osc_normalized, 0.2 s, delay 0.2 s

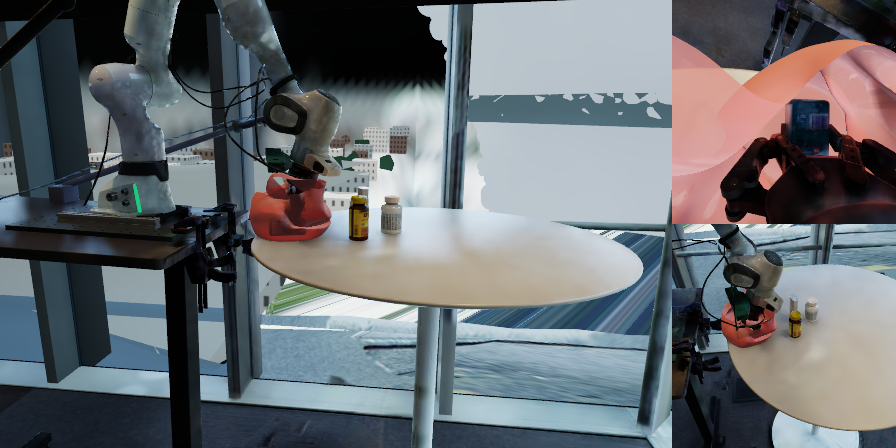R 405 -30 26, -35 8 -93, -31 93 20, 60. Camera 728 -1220 289, -16 97 -21, 99 16 0

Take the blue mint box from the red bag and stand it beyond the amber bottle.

[0.002, 0.001, -0.001, 0.000, 0.000, 0.000, 0.53]
